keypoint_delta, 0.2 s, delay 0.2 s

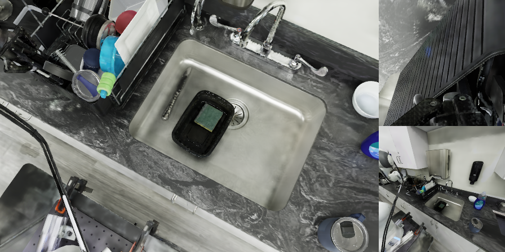R -408 791 430, 55 83 -10, 1 11 99, 24. Camera 943, 0 95 30, 100 0 0

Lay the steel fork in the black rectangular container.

R503504499497503500497501509
